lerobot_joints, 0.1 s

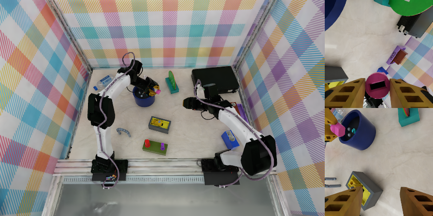R joints 17 72 51 -25 -25 22, 308 -134 182, 47 59 -66, 25 -81 -54, 43. L joints -19 117 102 -53 44 -58, 406 44 176, 3 -75 -66, 49 -57 66, 27. Camera -172 1 967, 50 1 -87, -1 -100 -1
{"right_j1.pos": 17.5, "right_j2.pos": 71.9, "right_j3.pos": 50.5, "right_j4.pos": -25.0, "right_j5.pos": -25.2, "right_j6.pos": 22.0, "right_grip.pos": 46, "left_j1.pos": -19.1, "left_j2.pos": 117.3, "left_j3.pos": 102.3, "left_j4.pos": -52.5, "left_j5.pos": 44.0, "left_j6.pos": -57.8, "left_grip.pos": 29}

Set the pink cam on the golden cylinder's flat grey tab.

{"right_j1.pos": 20.0, "right_j2.pos": 75.2, "right_j3.pos": 48.8, "right_j4.pos": -10.5, "right_j5.pos": -30.2, "right_j6.pos": 29.5, "right_grip.pos": 47, "left_j1.pos": -17.5, "left_j2.pos": 114.0, "left_j3.pos": 98.0, "left_j4.pos": -45.8, "left_j5.pos": 54.6, "left_j6.pos": -62.4, "left_grip.pos": 0}
